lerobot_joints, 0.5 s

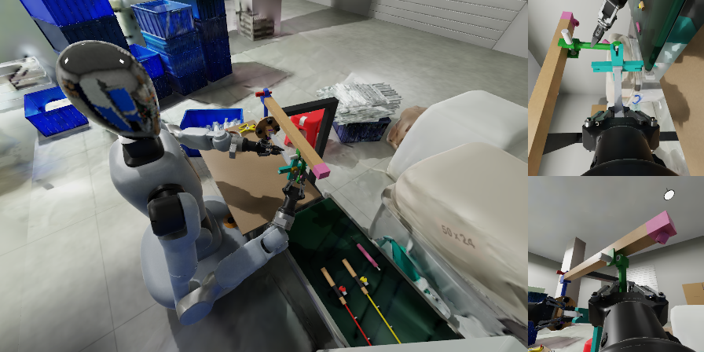R joints -79 67 35 113 40 15 -33, 482 -170 691, 70 51 49, 59 -80 -1, 18. L joints 50 -40 5 -126 39 12 15, 512 21 618, 78 -62 -9, -10 2 -100, 18. Camera 75 -585 1304, 32 57 -76, 87 -49 0
{"right_j1.pos": -78.8, "right_j2.pos": 67.3, "right_j3.pos": 35.4, "right_j4.pos": 113.1, "right_j5.pos": 40.1, "right_j6.pos": 15.1, "right_j7.pos": -32.9, "right_grip.pos": 18, "left_j1.pos": 50.4, "left_j2.pos": -39.8, "left_j3.pos": 5.2, "left_j4.pos": -126.2, "left_j5.pos": 39.2, "left_j6.pos": 11.5, "left_j7.pos": 14.7, "left_grip.pos": 18}

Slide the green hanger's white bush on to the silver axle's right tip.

{"right_j1.pos": -79.0, "right_j2.pos": 67.1, "right_j3.pos": 35.5, "right_j4.pos": 113.3, "right_j5.pos": 40.3, "right_j6.pos": 14.9, "right_j7.pos": -32.8, "right_grip.pos": 0, "left_j1.pos": 50.4, "left_j2.pos": -39.8, "left_j3.pos": 5.3, "left_j4.pos": -126.1, "left_j5.pos": 39.2, "left_j6.pos": 11.5, "left_j7.pos": 14.6, "left_grip.pos": 34}
